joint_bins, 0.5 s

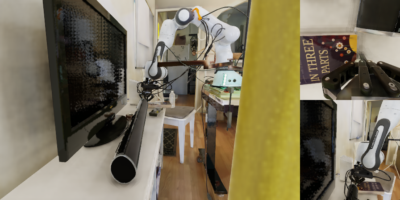R joints 3 53 -2 -117 23 178 58, 570 -21 20, 14 1 -99, 97 19 14, 0. Camera 403 1216 319, 10 -97 -21, -99 -10 0

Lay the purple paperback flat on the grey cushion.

124 126 131 122 128 131 126 0
